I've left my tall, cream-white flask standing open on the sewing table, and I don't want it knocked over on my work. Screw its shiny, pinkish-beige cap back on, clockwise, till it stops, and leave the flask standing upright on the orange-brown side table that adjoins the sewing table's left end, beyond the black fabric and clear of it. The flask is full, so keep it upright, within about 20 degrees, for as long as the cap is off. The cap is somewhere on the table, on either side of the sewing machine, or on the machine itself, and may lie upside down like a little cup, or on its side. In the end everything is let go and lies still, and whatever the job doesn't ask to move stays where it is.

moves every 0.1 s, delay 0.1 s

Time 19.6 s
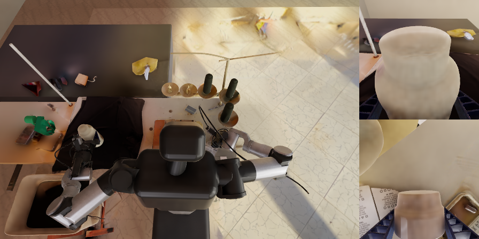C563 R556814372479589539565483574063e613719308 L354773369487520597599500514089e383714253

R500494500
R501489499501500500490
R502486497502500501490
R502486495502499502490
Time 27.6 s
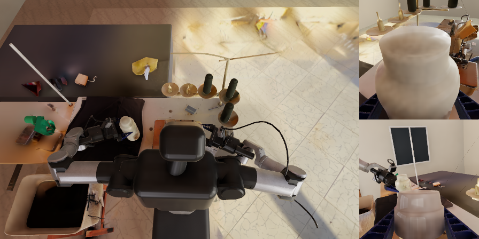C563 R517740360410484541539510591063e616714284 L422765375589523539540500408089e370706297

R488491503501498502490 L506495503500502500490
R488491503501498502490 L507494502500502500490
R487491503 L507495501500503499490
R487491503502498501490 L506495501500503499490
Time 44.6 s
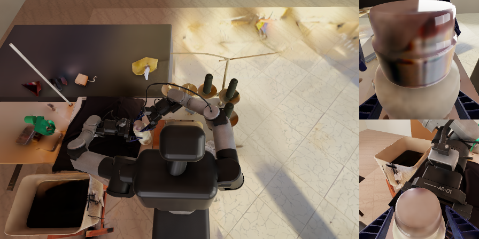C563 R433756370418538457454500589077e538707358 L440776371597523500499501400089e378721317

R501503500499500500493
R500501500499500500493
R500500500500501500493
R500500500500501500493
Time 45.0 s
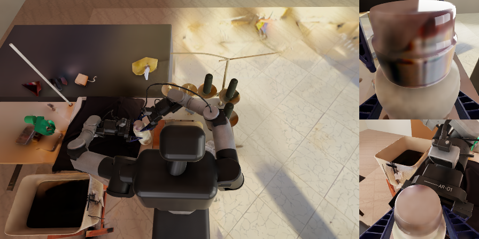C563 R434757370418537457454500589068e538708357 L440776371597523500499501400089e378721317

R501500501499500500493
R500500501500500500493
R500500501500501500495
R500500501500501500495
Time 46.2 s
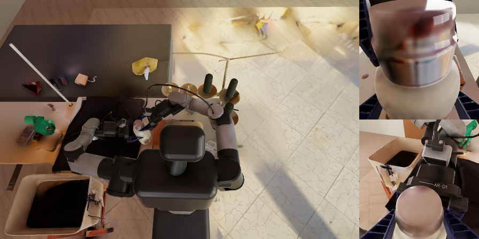C563 R433757371414537465462500593064e544706358 L440776372597523511511501401089e376718312

R501500498500515500500 L500500498499481500490
R501501497499515500500 L501500498499481500490
R501500497500514500500 L501500498499482500490
R501500498500514500500 L501500499499482500490
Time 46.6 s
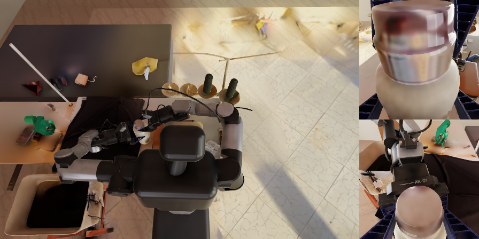C563 R433757372408537486485500599064e555702359 L439776373589523538539501408089e371711300

R500500497500515499500 L501499499500481500490
R500500497500515499500 L501500498500481499490
R501500496500514500500 L501500498499481499490
R501500498500515500500 L501499499499480499490
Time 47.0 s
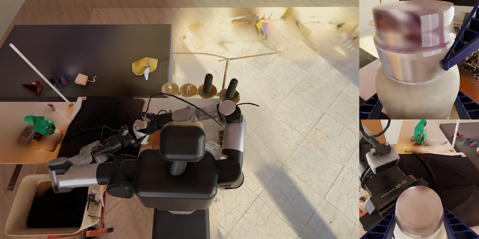C563 R433757372407537506506500600064e557697358 L438776374577523560561502421089e370708291

R500499498500515500500 L500499500500480499490
R499499497500514500500 L500498500500481499490
R499499497500514500500 L500496500500481499490e532540443
R499499498500515500500 L499495501501480499490
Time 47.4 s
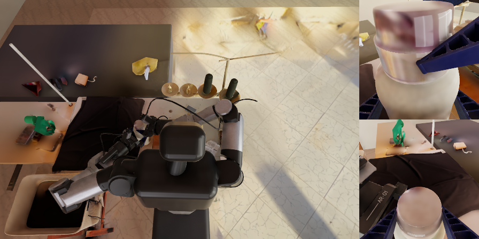C563 R434757373412537529532500595063e552694359 L438777374553524581584501445089e378720268

R499500498500513500500 L500495501501484499490
R498499498500510500500 L500494502501487500490
R498499497499505500528 L500494502502493500490
R498499496499500500529e500504500 L501494501
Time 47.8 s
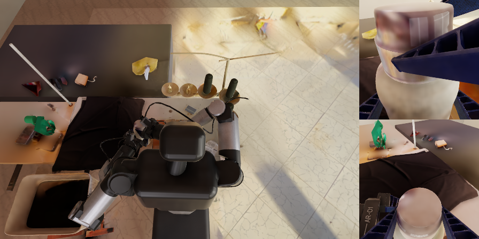C563 R434757374419537545548500588068e546694359 L437777375535524591593500464089e395735251

R499500496500499500518e503504500 L500496501
R499501497 L500498500
R499501497 L501498500
R499501496 L501498501
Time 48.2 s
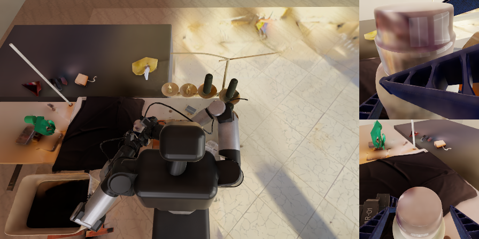C563 R434757374419537545549499587091e546695359 L437776375534523591594500465089e396736250

R499501497 L501498501
R499500498 L501498500
hold
hold
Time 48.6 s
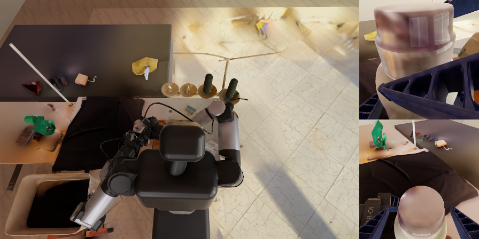C563 R434757373419537545548500588091e546695359 L437776375534523591594501465089e397736250

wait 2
L493499503500498500490
L487498506500496500490
L475497509500493501490
L467496511500491500490
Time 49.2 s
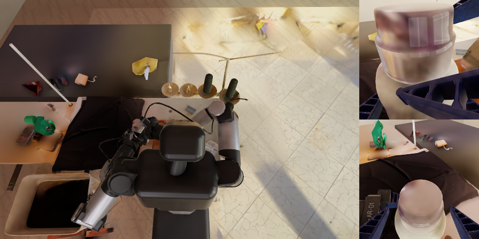C563 R434757373419537545548500588091e545695359 L434775376530523593595501469089e398737249

L469496510500492500490
L469497508500492501490
L465497507500491501490
L461497506500491501490
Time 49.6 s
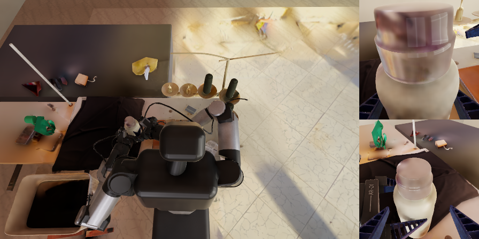C563 R434757373419537545548500588091e545695359 L421773380519522596598501480089e401739248

L474498504500494500490
L474498503500494500490
L468498503500492500490
L460497504500490501490
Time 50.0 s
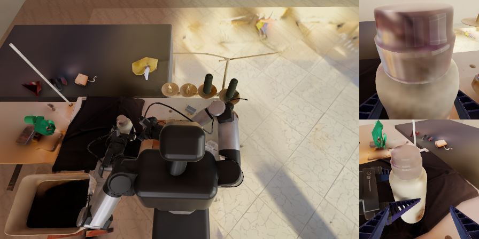C563 R434757373419537545548500588091e545695359 L409772381509522597600501490089e403740248

L474498503500493500490
L473498502500493501490
L467499501500492501490
L460498500500491501490
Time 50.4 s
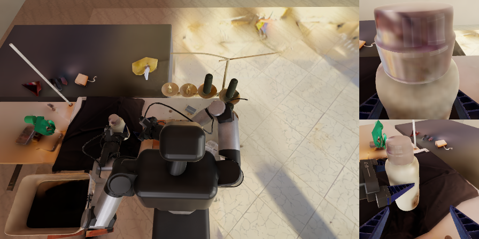C563 R434757373419537545548500588091e545695359 L397771382498522598600501502089e406743248

L474499500500494500490
L473500499500493500490e507507503
L466500498500491500490
L459499496500490501490
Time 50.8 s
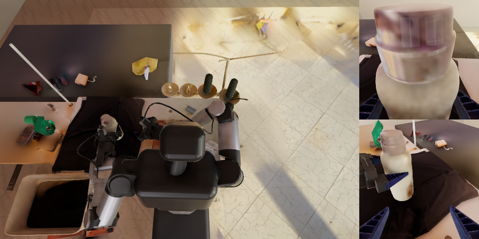C563 R434757373419537545548500588091e545695359 L385771381488522597599501512089e407745249

L473499498500494501490
L474500498499494500490
L467500497500492500490
L460499495500490501490
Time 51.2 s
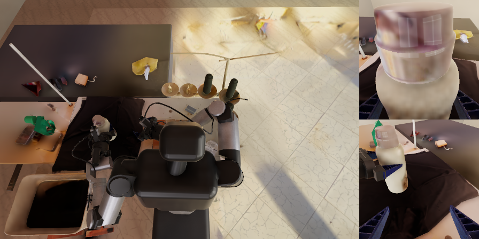C563 R434757373419537545548500588091e545695359 L373771380478522595597501522089e409747251

L473500497500493501490
L473499498500493501490
L466499497500492500490
L459499495500490500490
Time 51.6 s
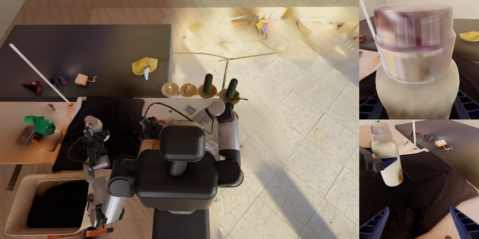C563 R434757373419537545548500588091e545695359 L361771379467522592594501533089e411751253

L473499496500493500490
L474499496500494500490
L466499495500492501490
L459499492500490501490
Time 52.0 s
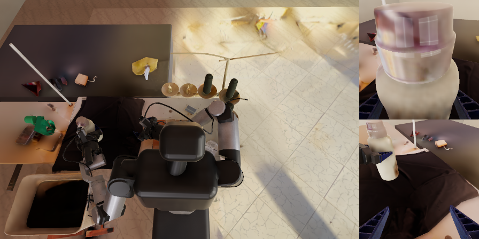C563 R434757373419537545548500588091e545695359 L349771377458522588590501543089e411753257

L474499495500493500490
L474499494500493500490
L467499492500492500490
L461499489500490501490
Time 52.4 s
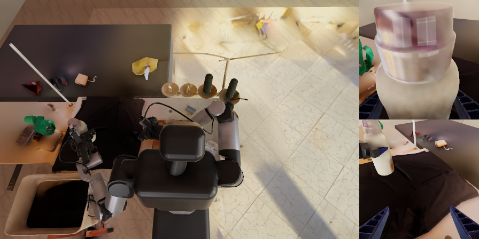C563 R434757373419537545548500588091e545695359 L337771374448522583585501553089e411756262

L474499493500494501490
L475498494500494500490
L467498492500492500490
L460496490500490501490
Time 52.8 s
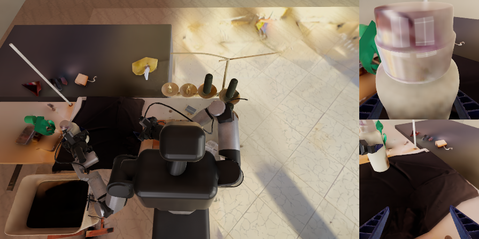C563 R434757373419537545548500588091e545695359 L326772371440522577579501561089e410758266

L473497493500493501490
L474497493501494501490
L467498492501492500490
L461497489500490501490
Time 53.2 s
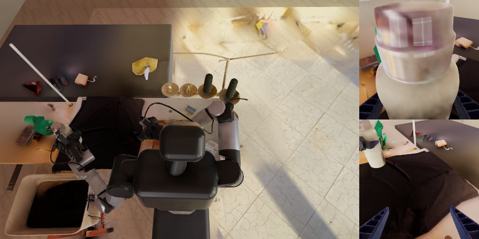C563 R434757373419537545548500588091e545695359 L314772368432521570572501570089e409759272

L474496493500493501490
L474498493500494500490
L467499491500492500490
L461499488500490501490
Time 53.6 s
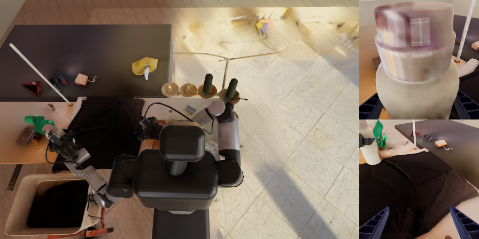C563 R434757373419537545548500588091e545695359 L302773364425521562564501577089e406760279

L475498493501494501490
L475498493501494500490
L467500491500492500490
L462499488500490501490
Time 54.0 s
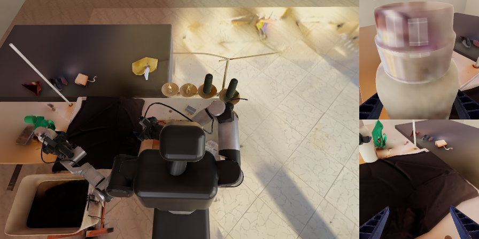C563 R434757373419537545548500588091e545695359 L293774361419521555556501583089e404759285

L475499493501493501490
L475500493501494500490
L468500491500492500490
L463499488500490501490
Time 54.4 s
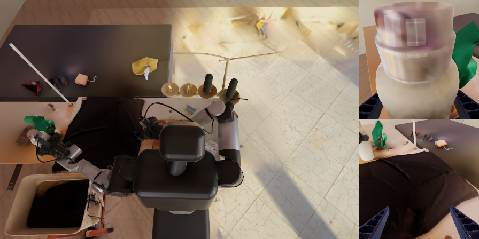C563 R434757373419537545548500588091e545695359 L279776356413521544545502589089e399757294

L477499494501494501490
L482504495501496500490
L479506494500495500490
L479504494501495500490
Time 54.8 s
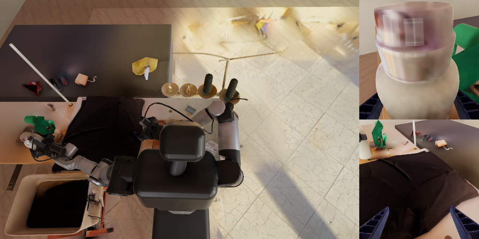C563 R434757373419537545548500588091e545695359 L270778353409521536537502593089e395752303

L487501497501497500490
L492504498
L494504499
L495504499
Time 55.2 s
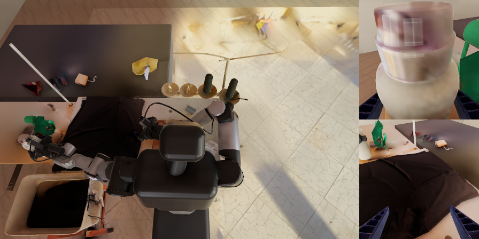C563 R434757373419537545548500588091e545695359 L266782352408521533534501594089e391747307

L495502499500499501490
L496498499
L497498500
L497500500
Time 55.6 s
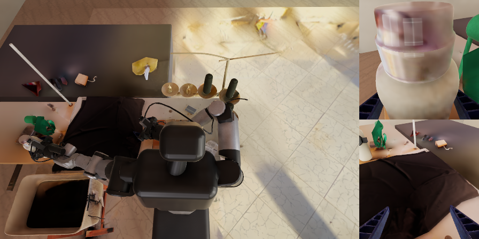C563 R434757373419537545548500588091e545695359 L265784352408521532533501594089e389745309

L497503500
L498504499
L499505499
L500505499
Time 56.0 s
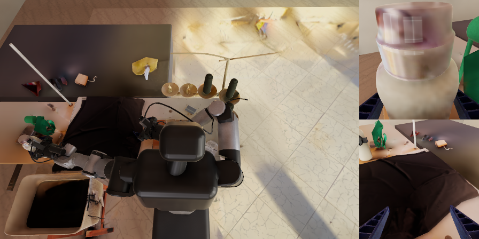C563 R434757373419537545548500588091e545695359 L264784352407519532533501594089e388743310

L500505498
L501504498
L501504498
L500504499
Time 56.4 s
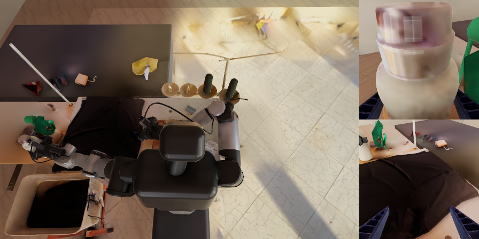C563 R434757373419537545548500588091e545695359 L264784352407519532533501594089e388743310

L500504499
L501504499
L501504499
L501504499
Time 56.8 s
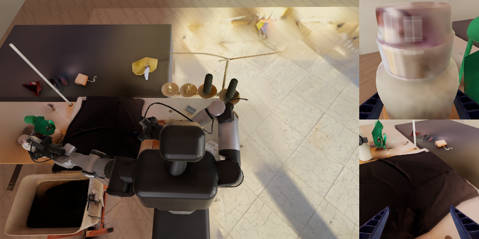C563 R434757373419537545548500588091e545695359 L264784352407519532533501594089e387742310

L501503499
L501503499
L501503499
L501503499
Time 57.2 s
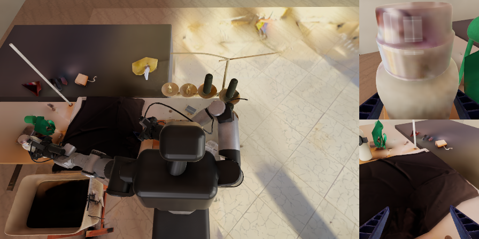C563 R434757373419537545548500588091e545695359 L264784352407519532533501594089e388742310

L501503499
L501503499
L501503499
L501503499
L501503499
L501503499
L501503499500500499515
L501503499500500499515
L500501500500500500512
L498492503
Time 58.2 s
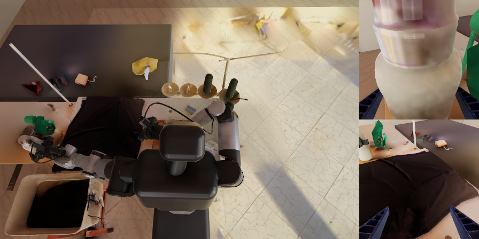C563 R434757373419537545548500588091e545695359 L265787351408521532533502594101e388743309

L498494502
L499497502
L499498501
L503496499
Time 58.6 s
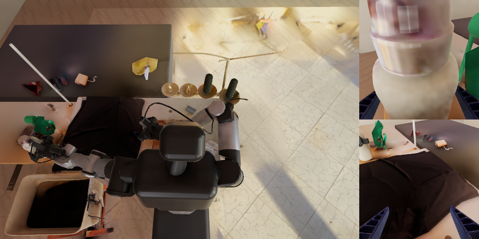C563 R434757373419537545548500588091e545695359 L265786352407520532533501594102e388743309

L508495497
L518491494
L523485492
L529478490
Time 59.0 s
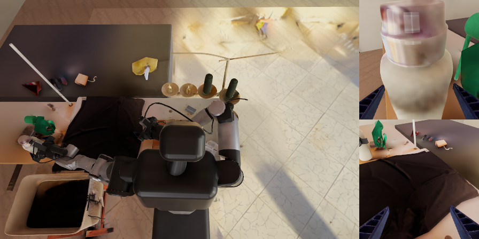C563 R434757373419537545548500588091e545695359 L270784350408521532533501595102e396752306

L532473488
L531470489
L528470490
L520477493
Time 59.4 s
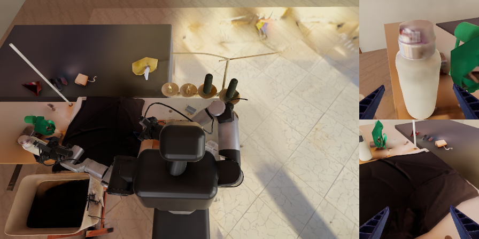C563 R434757373419537545548500588091e545695359 L283774345407521532533501595102e408762298

L513485496
L506493499
L502498500
hold
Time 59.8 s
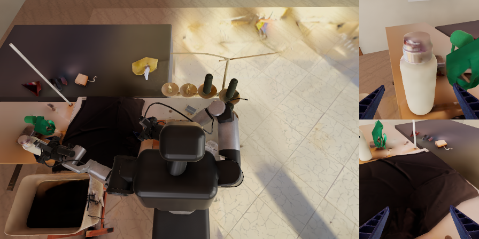C563 R434757373419537545548500588091e545695359 L288769344407520532533501594102e413764296

hold
L500502500
L500502500
hold
hold
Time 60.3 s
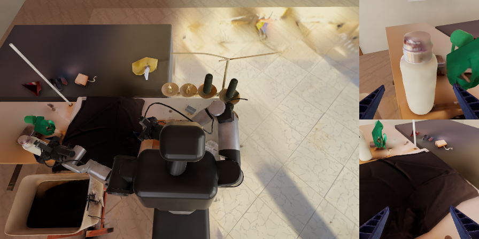C563 R434757373419537545548500588091e545695359 L288769343407520532533501594102e413764296

hold
hold
hold
hold
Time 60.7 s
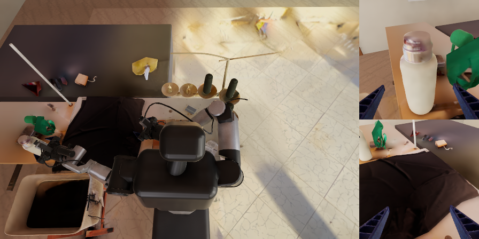C563 R434757373419537545548500588091e545695359 L288769344407520532533501594102e413764296

hold
hold
hold
hold
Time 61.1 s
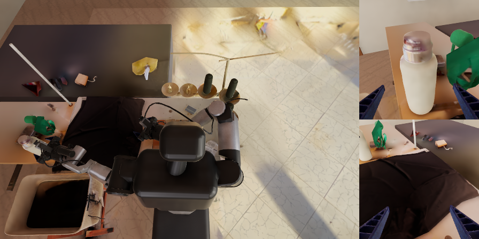C563 R434757373419537545548500588091e545695359 L288769344407520532533501594102e413764296

hold
hold
hold
hold
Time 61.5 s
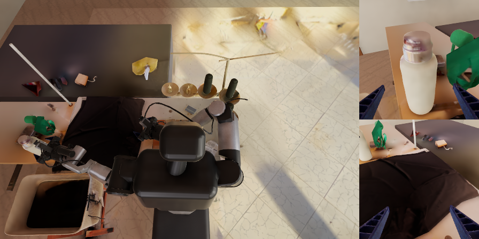C563 R434757373419537545548500588091e545695359 L288769344407520532533501594102e413764296

done
